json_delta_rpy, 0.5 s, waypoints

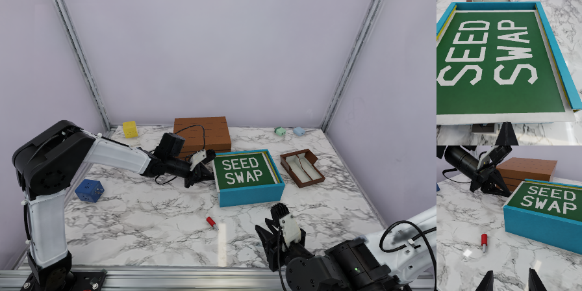R 98 -124 148, 82 50 -28, 51 -86 -3, 29. L 318 19 90, 12 -86 -50, -99 -14 0, 0. Camera -180 1 658, 76 -1 -64, 0 -100 1

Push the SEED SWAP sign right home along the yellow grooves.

{"right": {"position": {"x": 6.9, "y": -10.9, "z": -6.5}, "rotation": {"roll": -1.8, "pitch": -0.9, "yaw": -1.3}}}
